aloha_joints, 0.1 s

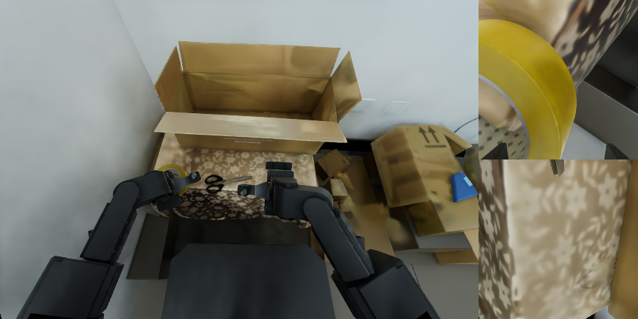R joints 1 7 28 -109 32 57 64, 433 -70 117, 54 0 -84, 84 -2 54, 94. L joints -2 -20 -8 96 -6 -51 -71, 425 255 54, 25 13 -96, -86 -43 -28, 55. Torso joints 160. Base. Camera 214 26 653, 49 1 -87, 1 -100 -1
[-0.042, -0.343, -0.140, 1.682, -0.104, -0.891, -1.237, 0.55, 0.012, 0.127, 0.484, -1.903, 0.555, 0.988, 1.116, 0.94, 0.160, 0.000, 0.000, 0.000]

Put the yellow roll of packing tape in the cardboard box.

[-0.039, -0.343, -0.146, 1.657, -0.108, -0.891, -1.211, 0.55, 0.012, 0.127, 0.484, -1.903, 0.555, 0.988, 1.116, 0.95, 0.160, 0.000, 0.000, 0.000]
